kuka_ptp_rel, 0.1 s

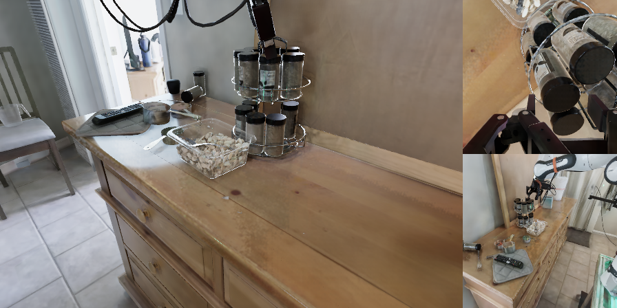R joints -9 19 -8 -89 4 129 24, 721 -199 250, 34 -7 -94, 63 76 17, 58. Camera 283 -586 332, 58 66 -48, 75 -66 -2

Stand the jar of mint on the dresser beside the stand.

PTP_REL {A1 -0.01, A2 0.28, A3 0.00, A4 -0.06, A5 0.07, A6 0.34, A7 -0.05}
